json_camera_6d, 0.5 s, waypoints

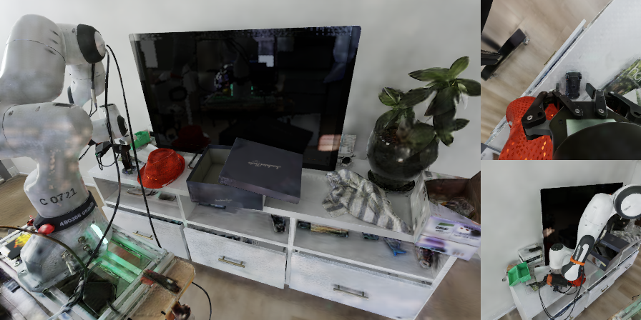R -564 48 1241, 7 84 54, -38 -48 79, 67. Camera 695, -6 -84 -54
{"arm": {"position": [-0.564, 0.048, 1.241], "rotation": [-0.923, 0.257, -0.287, -0.379, -0.481, 0.791], "gripper": 0.067}}

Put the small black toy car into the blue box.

{"arm": {"position": [-0.563, 0.048, 1.240], "rotation": [-0.925, 0.252, -0.283, -0.374, -0.479, 0.794], "gripper": 0.068}}
